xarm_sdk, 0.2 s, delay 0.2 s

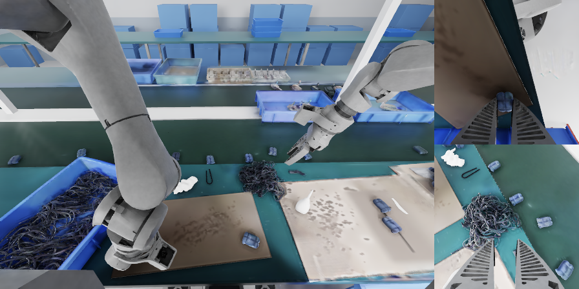R 359 -262 112, 15 31 -94, 90 -44 0, 44. L 58 264 30, 12 36 -93, -94 34 1, 29. Base. Camera -108 23 596, 75 -1 -67, -1 -100 0
right.set_servo_cartesian([358.8, -261.5, 112.2, -179.9, -20.0, 63.7])
right.set_gripper_position(314)
left.set_servo_cartesian([58.1, 264.2, 30.1, 179.6, 22.2, -109.9])
left.set_gripper_position(203)
base.move(0.0, 0.0, 0.0)

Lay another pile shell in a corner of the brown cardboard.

right.set_servo_cartesian([358.8, -261.4, 112.3, -179.8, -20.0, 63.7])
right.set_gripper_position(325)
left.set_servo_cartesian([60.1, 263.9, 27.6, 179.8, 21.9, -110.3])
left.set_gripper_position(327)
